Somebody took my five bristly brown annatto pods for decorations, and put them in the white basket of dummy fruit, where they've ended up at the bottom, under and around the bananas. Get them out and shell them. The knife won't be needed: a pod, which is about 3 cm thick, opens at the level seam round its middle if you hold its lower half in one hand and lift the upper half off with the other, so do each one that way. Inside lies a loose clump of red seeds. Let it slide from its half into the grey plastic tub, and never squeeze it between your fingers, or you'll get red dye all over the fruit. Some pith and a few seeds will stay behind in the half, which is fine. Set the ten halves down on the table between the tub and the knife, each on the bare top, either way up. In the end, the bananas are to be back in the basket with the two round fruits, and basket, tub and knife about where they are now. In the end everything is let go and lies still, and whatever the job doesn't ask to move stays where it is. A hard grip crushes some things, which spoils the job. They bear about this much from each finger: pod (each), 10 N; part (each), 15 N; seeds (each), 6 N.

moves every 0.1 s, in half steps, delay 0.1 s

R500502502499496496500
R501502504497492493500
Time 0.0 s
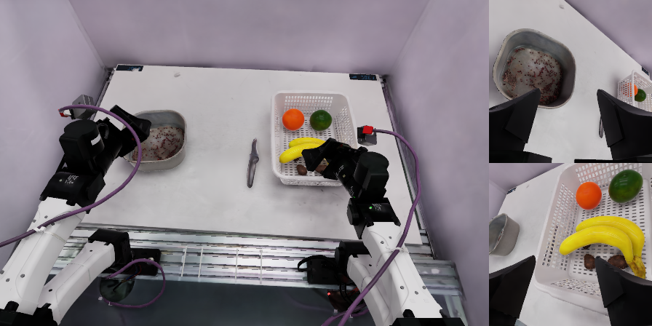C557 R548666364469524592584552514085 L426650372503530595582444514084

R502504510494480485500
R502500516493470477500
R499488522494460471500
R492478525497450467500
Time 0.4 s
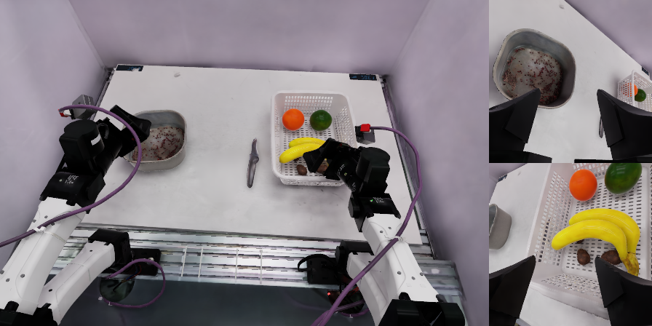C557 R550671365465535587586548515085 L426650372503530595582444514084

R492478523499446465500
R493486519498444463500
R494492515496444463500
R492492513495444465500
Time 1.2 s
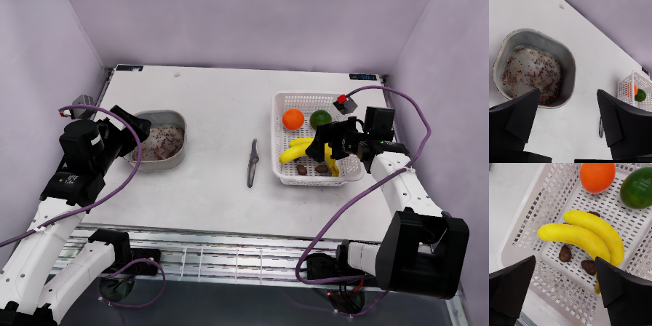C557 R551673374447559561584524549085 L426650372503530595582444514084

R497502506491446468500
R499502506489446468500
R497502506489444468500
R495504503487444466500
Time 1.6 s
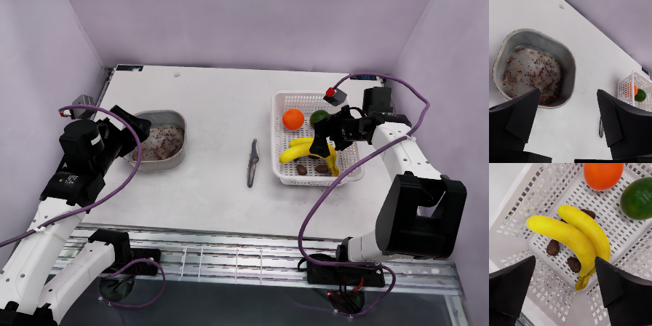C557 R553674377445569547576517563085 L426650372503530595582444514084

R498506502487446466500
R502508500485448463500
R504508501485448463500
R506508501483448463500
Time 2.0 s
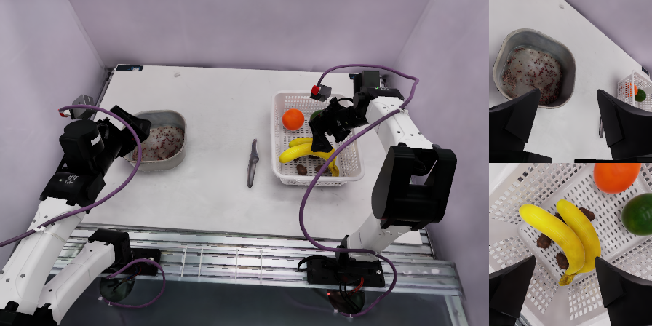C557 R553676381448580530561510579085 L426650372503530595582444514084

R506508499483448463500
R509506497481450463500
R509504495481450465500
R509502493483454467500
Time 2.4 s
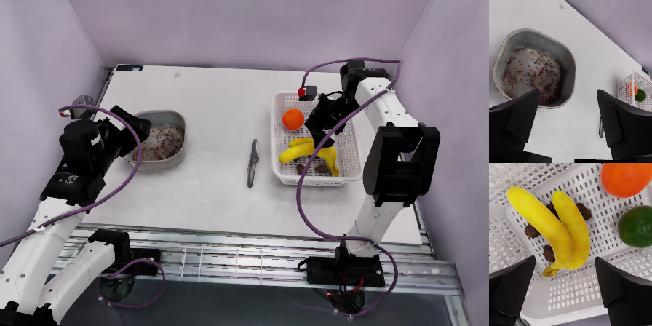C557 R554678385459590512542507591085 L426650372503530595582444514084

R508500489484462473500
R508500487484464475500
R505498491486466476500
R505496493487468478500
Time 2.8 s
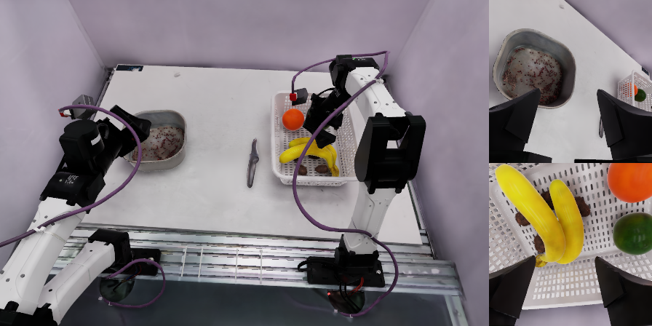C557 R556680387468595503529507595085 L426650372503530595582444514084

R502496490487472482500
R502494488488474484500
R502492488490482488500
R498492484491486493500
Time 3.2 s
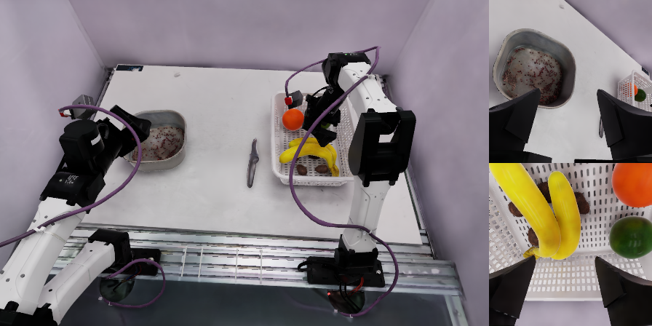C557 R556681388476597497520508598085 L426650372503530595582444514084

R496490483492490497500
R494490485494492497500
R494490487494492499500
R494490489494492499500
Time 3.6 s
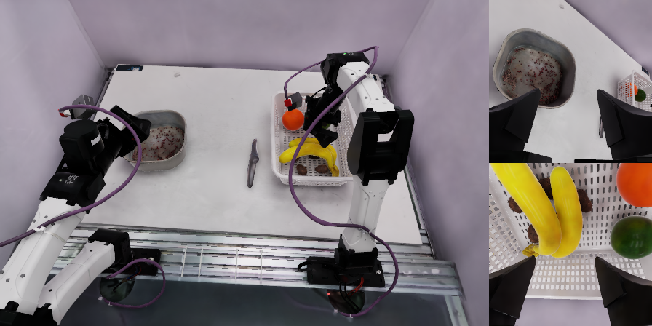C557 R557681387478597495517509598085 L426650372503530595582444514084

R494490489496494499500
R495494491
R497500493
hold
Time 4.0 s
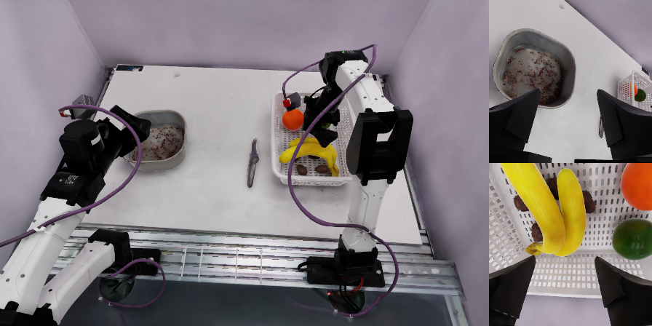C557 R556680386478597493515511598085 L426650372503530595582444514084

hold
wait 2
R500508500504500499500
R498516498506500499500
R497536495510500498500
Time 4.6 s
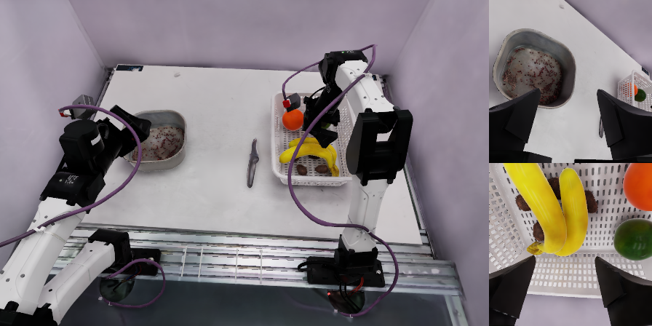C557 R556680386478597492515511598085 L426650372503530595582444514084

R493544495518500499500
R493524505522502499500
R491516517524502500500
R492512527524504502500
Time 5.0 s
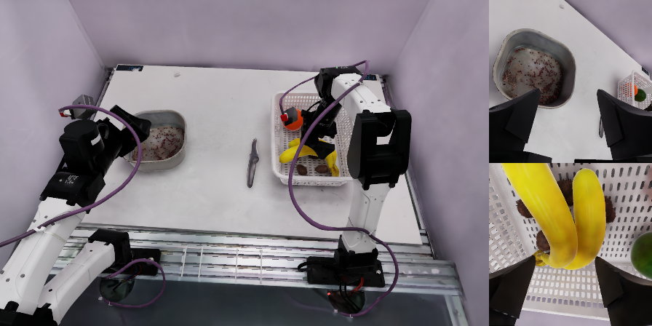C557 R556688382480598491513512598085 L426650372503530595582444514084

R491522519518504501500
R492520513514504500500
R492512513514504500500
R492508513512504502500
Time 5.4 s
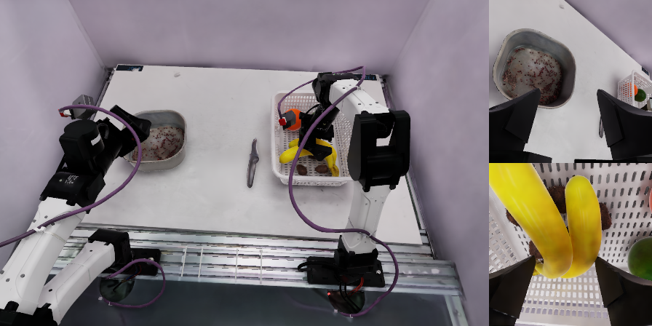C557 R555693383480598495512508599085 L426650372503530595582444514084

R494508511512506502500
R495508509510506502500
R495508507508506501500
R495504507508504501500
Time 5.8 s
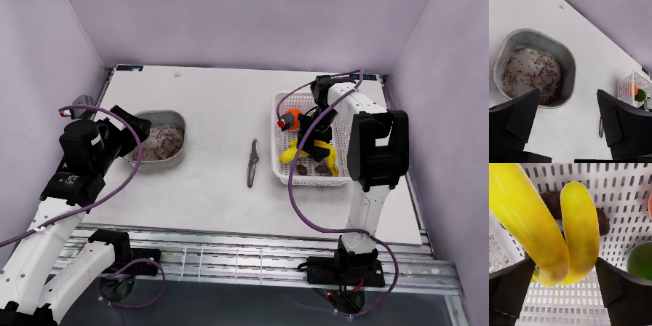C557 R554695383480598497513506599085 L426650372503530595582444514084

R495504507508504501500
R497504504506504501500
R498502502506504501500
R498500502506504501500
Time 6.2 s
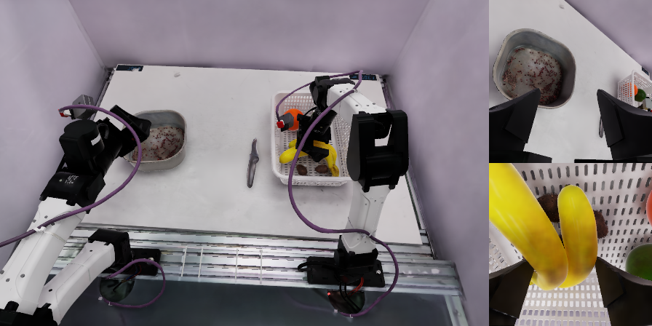C557 R554696384480598498513505599085 L426650372503530595582444514084

R498500502504504501500
R498498502504504501500
R497496504504504501500
R500496502
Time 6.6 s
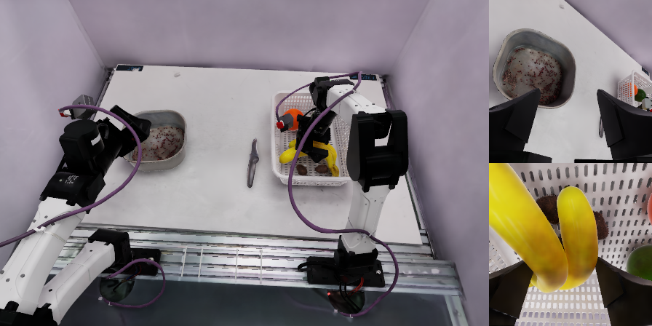C557 R554697384480598498513505599085 L426650372503530595582444514084

R500494502
R500492502
R500494502
hold
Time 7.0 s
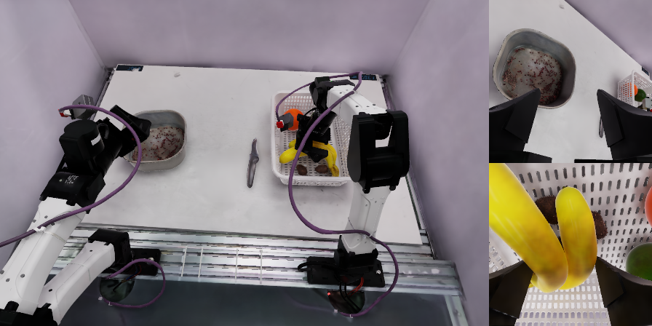C557 R554696384480598500515503599085 L426651372503530595582444514084

hold
hold
R500500500500500500472
R500500500500500500472
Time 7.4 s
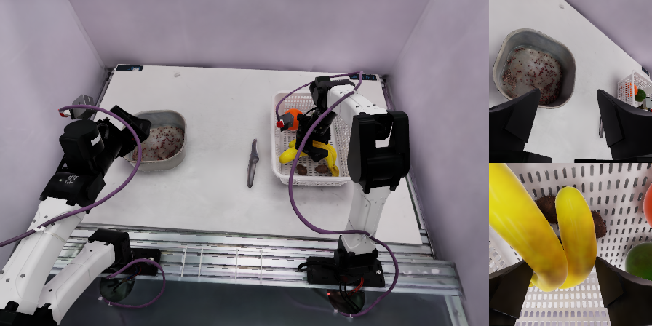C557 R553696384480598500515503599077 L426651372503530595582444514084

R500500500500500500480
R500500500500500500488
R500500500500500500488
R500500500500500500488
R502490500
R502478500
R510446500
R516412500
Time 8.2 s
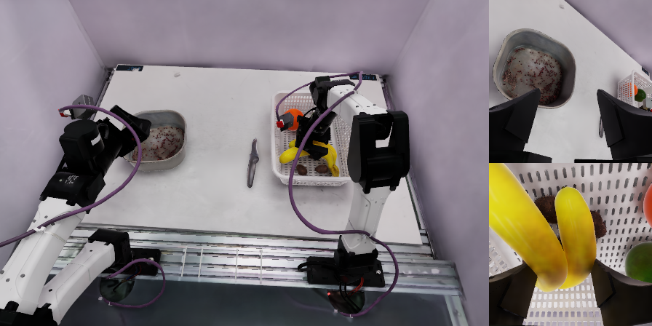C557 R554695384480598500515503599070 L426651372503530595582444514084

R511374496502498500490
R505354483
R476364460498492500490
R455384440492492499490
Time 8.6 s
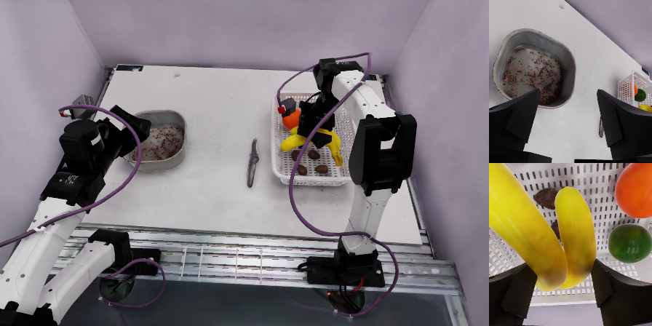C557 R553676387479598506515498599070 L426651372503530595582444514084

R430428427488490498490
R420458427488492498490
R425478432490498498490
R457488453492502499490
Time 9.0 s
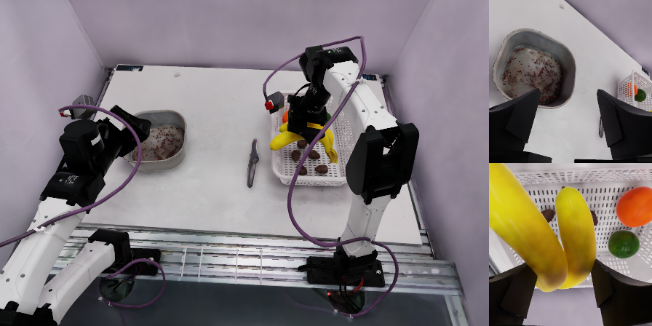C557 R540667378479598502506499600070 L426651372503530595582444514084

R456496455492504499490
R452502454492504499490
R435506448494502497490
R444502455
